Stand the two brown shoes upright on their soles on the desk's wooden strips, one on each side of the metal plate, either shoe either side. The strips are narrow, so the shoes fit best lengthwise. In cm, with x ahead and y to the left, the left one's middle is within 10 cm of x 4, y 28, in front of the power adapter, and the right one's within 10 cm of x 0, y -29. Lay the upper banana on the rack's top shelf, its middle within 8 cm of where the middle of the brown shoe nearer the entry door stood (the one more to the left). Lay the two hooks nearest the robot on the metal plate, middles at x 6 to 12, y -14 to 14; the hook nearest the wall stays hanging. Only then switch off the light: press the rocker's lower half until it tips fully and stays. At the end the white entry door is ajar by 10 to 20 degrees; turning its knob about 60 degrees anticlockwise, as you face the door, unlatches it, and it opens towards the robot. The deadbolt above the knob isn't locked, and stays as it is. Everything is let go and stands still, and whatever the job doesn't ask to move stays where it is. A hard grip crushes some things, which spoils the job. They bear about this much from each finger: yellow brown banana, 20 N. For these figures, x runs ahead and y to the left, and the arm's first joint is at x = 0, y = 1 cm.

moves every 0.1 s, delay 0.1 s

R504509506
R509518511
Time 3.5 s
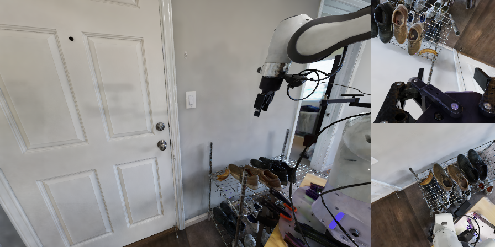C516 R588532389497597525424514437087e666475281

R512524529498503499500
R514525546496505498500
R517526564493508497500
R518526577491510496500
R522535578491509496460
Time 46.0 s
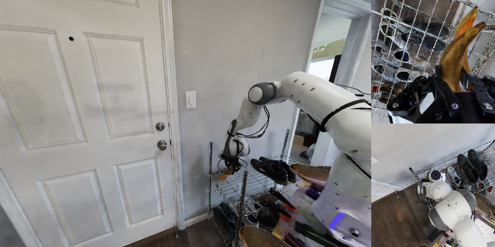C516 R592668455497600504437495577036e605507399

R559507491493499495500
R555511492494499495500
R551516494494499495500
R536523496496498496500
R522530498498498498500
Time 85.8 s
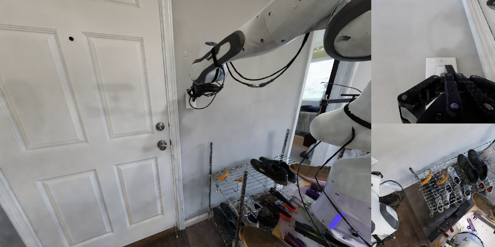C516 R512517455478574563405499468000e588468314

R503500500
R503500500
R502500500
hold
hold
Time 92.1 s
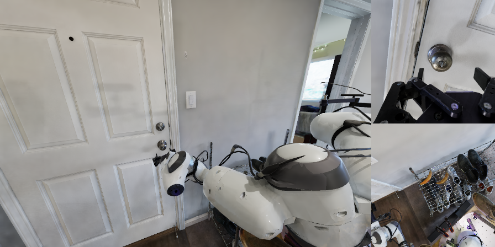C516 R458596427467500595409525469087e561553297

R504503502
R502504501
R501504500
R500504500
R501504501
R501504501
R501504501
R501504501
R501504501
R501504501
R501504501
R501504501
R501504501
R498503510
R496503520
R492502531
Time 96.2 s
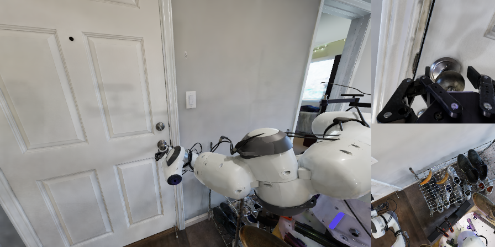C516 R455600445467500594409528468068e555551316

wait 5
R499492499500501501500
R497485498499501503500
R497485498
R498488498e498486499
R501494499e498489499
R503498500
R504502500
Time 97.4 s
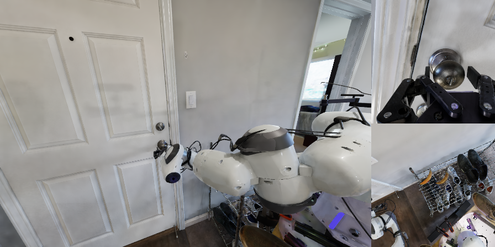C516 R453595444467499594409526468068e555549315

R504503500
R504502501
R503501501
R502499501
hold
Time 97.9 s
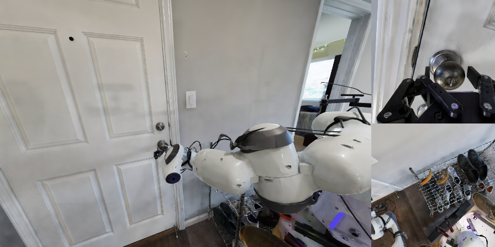C516 R454596444468500595409526469068e554548315

hold
hold
hold
hold
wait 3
R499501500500500499460
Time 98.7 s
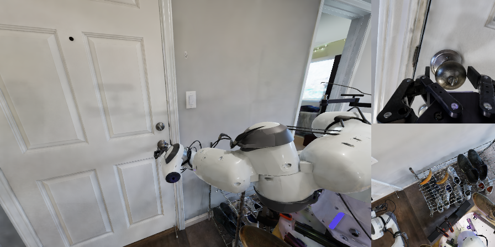C516 R454596444468500595408525469068e554547315

R499501500500500499460
R499501500500500499460
R499500500500500499460
R500500501500500499460
R500500501500500499460
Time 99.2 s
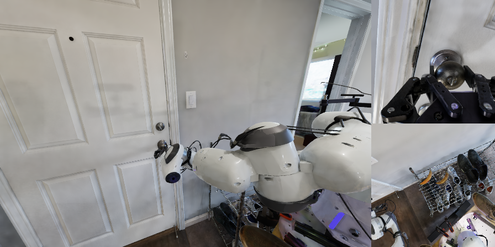C516 R454596444468500595408525469054e554547315

R500500501500500499460
hold
hold
hold
hold
hold
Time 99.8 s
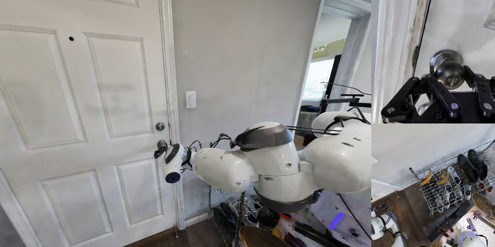C516 R454596444468500595409526469054e554547315

hold
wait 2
R500500501503500492490
R500500501506500484490
R500500501510500470490
R500500500514500460490e496480508
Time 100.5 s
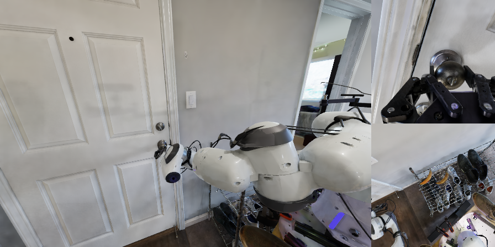C516 R454596445467500595413540470054e554546316

R500500499516500452490e496476509
R501500498517501448490
R500500498517501448490
R500500498517501448490
R500501498515501457490
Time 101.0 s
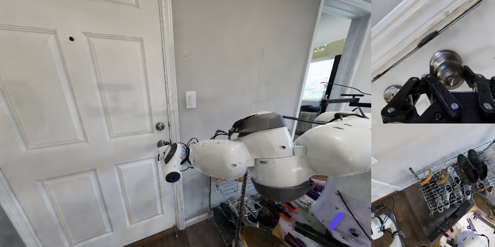C516 R454596445467500594457589485054e553540319

R500501498512500465490
R500501498508500479490e499490505
R500501498504500488490e499492504
R502501491502502495490
R504501483501503498490
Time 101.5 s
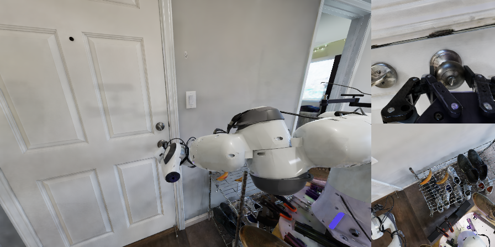C516 R454596445467500594485599494054e553537319

R508501471500504501490
R511501459500505503490
R514501445496507514490
R516501434493508525490e509482450
R517501426492509535490
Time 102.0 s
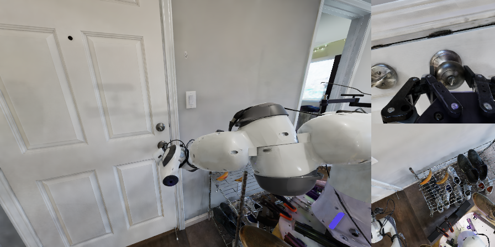C516 R457596435474501597472596492054e554533312

R516501423491508539490
R514501423492508542490
R512500425493508543490
R510500428494507543490
R509500431495507543490
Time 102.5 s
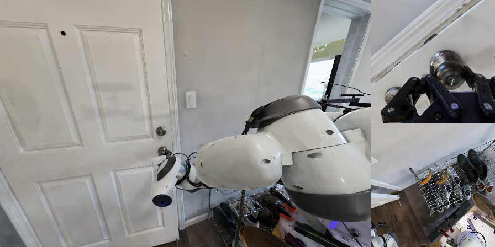C516 R462596413484501599433573488054e558529299

R507500435496507542490
R505500438497507541490
R504500448498506535490e513512472
R503500457499505530490e511513478
R502500473501503520490
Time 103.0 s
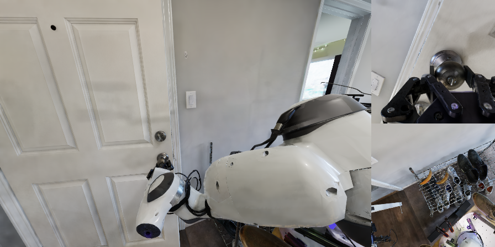C516 R464596392492503600407536492054e562529290

R501500487502501513490
R500500497503500508490
R500500501503500505490
R500500502504500504490
R500500502504500504490
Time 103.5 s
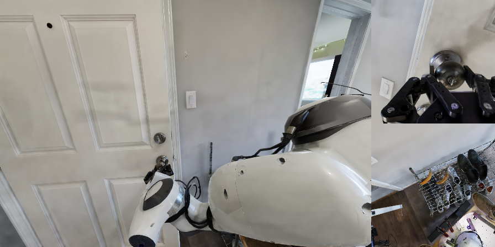C516 R464596389493503600404529493054e563529287

R500500502504500503490
R500500501503500502490
hold
hold
R500500498
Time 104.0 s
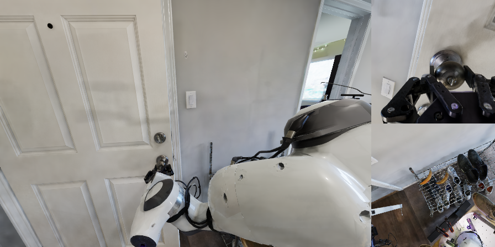C516 R464596390493501600404527493054e563531287

R500500498501500501534
R500500498501500501534
R501500498500500500534
R501500498500500500527
R502500498500500500518
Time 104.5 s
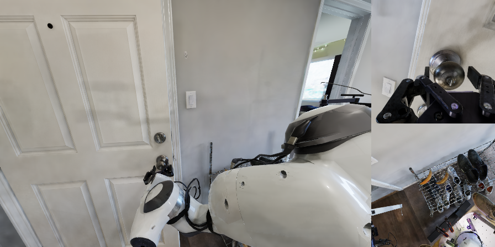C516 R463596389493500600404526493078e563532287

R502499499500500500509
R502499499
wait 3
R502500501
R502500501
hold
R502500488
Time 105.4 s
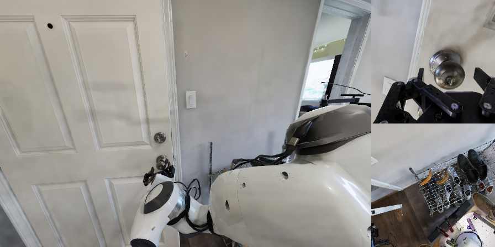C516 R464596389493499600404526494087e564532286

R502500476
R503500461
R505501451
R506503452
R506504458497502499500
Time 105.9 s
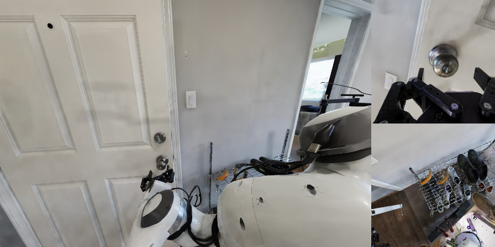C516 R464595377491497600404525492087e567532282

R505504475497502499500
R503504489496502499500
R501504498496502498500
R501504502496502498500
R501505502496502498500
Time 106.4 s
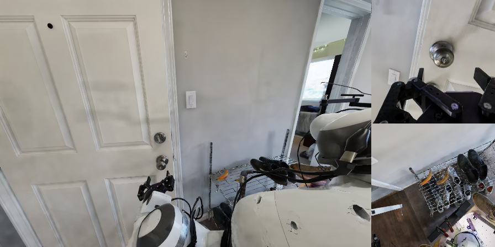C516 R465595370491497600403525492087e569531278

R501505502497502498500
R501504502497502498500
R500503500497502498500
R499502499
R499501498
R498501498
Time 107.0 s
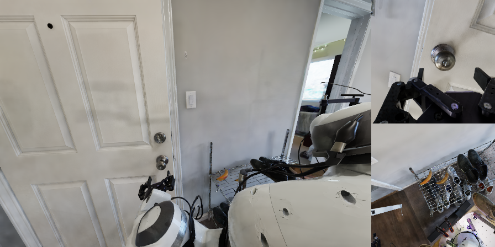C516 R465595371493501600404526494087e568530279

hold
hold
hold
hold
hold
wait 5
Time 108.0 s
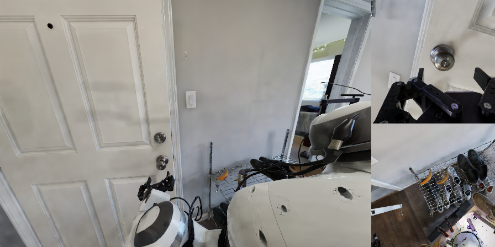C516 R465596370494501600404526494087e568530280

hold
hold
R500498501
R500498501
R500498501
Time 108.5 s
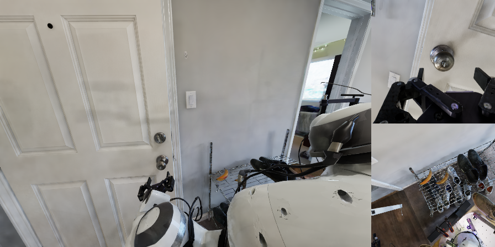C516 R465596370493500600404526494087e568530280

done
